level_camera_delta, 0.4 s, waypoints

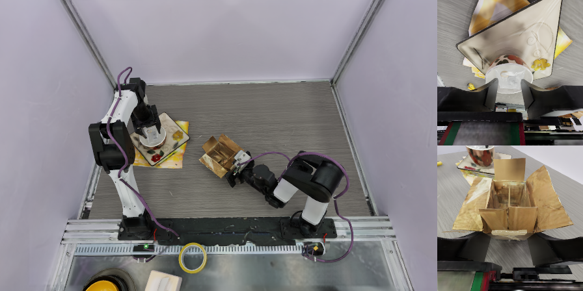R 23 899 424, -70 22 67, 67 -11 73, 81. L -317 853 570, -1 99 12, 94 -4 35, 55. Camera 944, -3 86 50, 100 3 0

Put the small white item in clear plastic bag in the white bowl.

R500500500500500500460 L501509497499499500494
